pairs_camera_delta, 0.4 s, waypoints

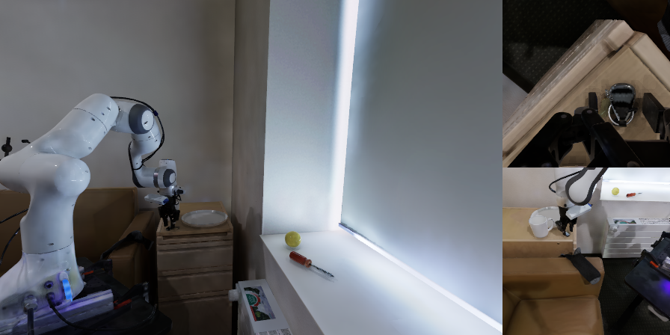R -427 302 1375, -2 99 14, -84 -9 53, 50. Camera 553, 2 -99 -13

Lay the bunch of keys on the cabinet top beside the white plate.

position x=+0 y=-61 z=-10 rotation rx=-0.9 ry=+0.0 rz=+0.3 grip=+38
